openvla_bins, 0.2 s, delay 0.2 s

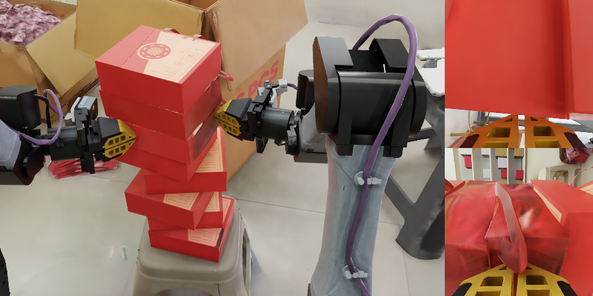R -1 -62 791, -92 -17 34, 11 73 67, 0. L -166 -21 749, 93 -13 34, 13 -75 -65, 0. Camera 618, 1 -74 -68

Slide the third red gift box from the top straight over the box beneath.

127 126 130 129 127 128 0 129 127 129 128 128 128 0
